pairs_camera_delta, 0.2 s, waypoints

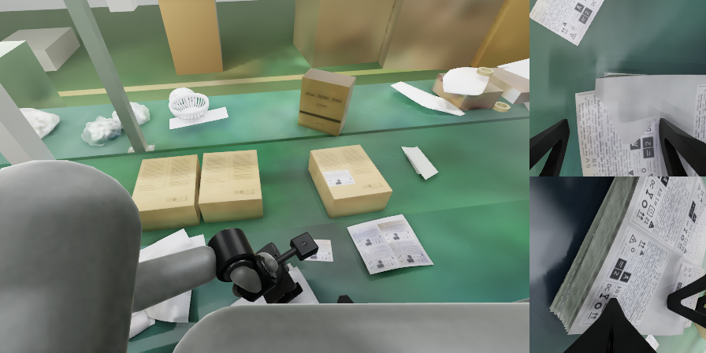R 115 305 532, -56 37 74, -65 -75 -11, 0. L 44 232 592, 39 46 79, 47 64 -61, 71. Base. Camera 640, -1 -70 -71

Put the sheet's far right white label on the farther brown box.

R: position x=+4 y=+6 z=+1 rotation rx=-0.9 ry=+0.6 rz=-0.4 | L: position x=-1 y=+2 z=+0 rotation rx=+0.7 ry=-0.4 rz=+0.3 grip=-7 | base forward=+0 left=+0 turn_left=+0.0
